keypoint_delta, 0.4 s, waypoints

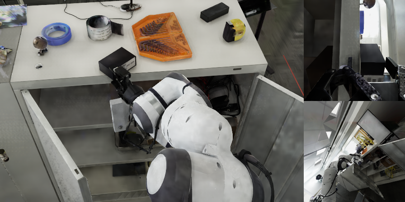R -128 839 861, -58 4 81, -2 -100 3, 64. Camera 855, 0 75 66, 100 0 0

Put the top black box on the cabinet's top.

R520469457518545487501540514
